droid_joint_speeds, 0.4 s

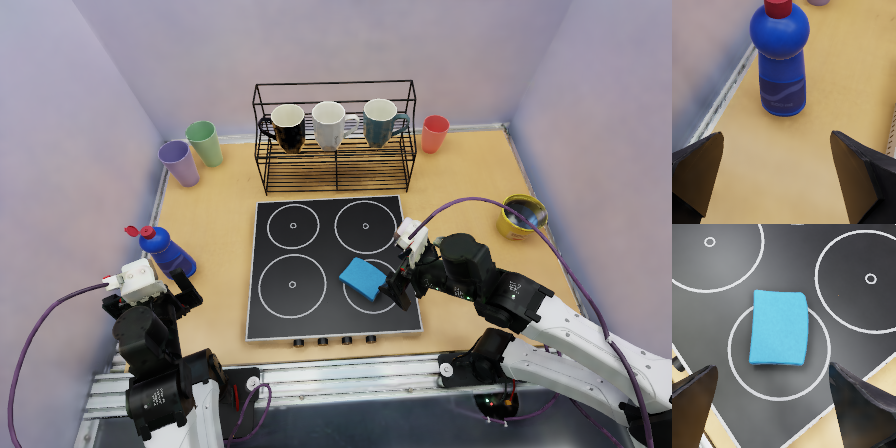R joints 46 41 35 -22 -5 -3, 174 -101 182, 53 70 -48, 79 -61 0, 84. L joints 16 3 29 -40 -5 -1, 166 371 202, 90 37 -23, 38 -93 1, 84. Camera -129 27 879, 52 -2 -85, -7 -100 -2

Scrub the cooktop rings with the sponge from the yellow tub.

done
